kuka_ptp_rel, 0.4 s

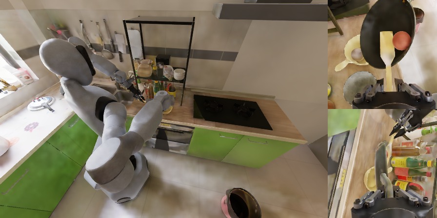R joints 1 -39 -26 136 17 27 -39, 323 -287 293, 59 45 -67, 53 42 74, 16. L joints 110 58 -70 -122 -100 16 4, 387 -54 166, 17 -59 -79, -98 -20 -6, 24. Camera -219 -652 861, 61 38 -69, 52 -85 0

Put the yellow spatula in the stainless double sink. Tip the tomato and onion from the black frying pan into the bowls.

R: PTP_REL {A1 4.86, A2 -2.67, A3 -12.31, A4 0.84, A5 -9.97, A6 6.61, A7 9.72}
R: GRIP(0.0)
L: PTP_REL {A1 -1.93, A2 -1.26, A3 0.48, A4 -3.29, A5 -3.92, A6 2.29, A7 -3.12}
L: GRIP(0.0)
